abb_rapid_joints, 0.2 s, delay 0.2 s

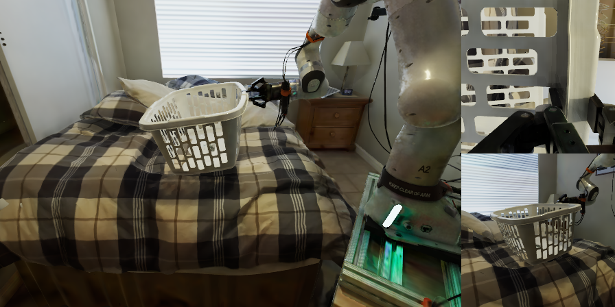R joints -18 29 -26 -119 107 95 -53, 621 -236 320, 84 53 -13, 11 8 99, 22. Camera 94 671 566, 49 -74 -46, -83 -56 2
MoveAbsJ [-18.1,29.0,-25.7,-119.0,107.3,94.8,-53.4], vmax, fine, tool0;
g_MoveTo 21.8;

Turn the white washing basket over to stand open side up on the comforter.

MoveAbsJ [-22.3,35.6,-21.1,-116.1,108.9,88.9,-56.9], vmax, fine, tool0;
g_MoveTo 0.0;
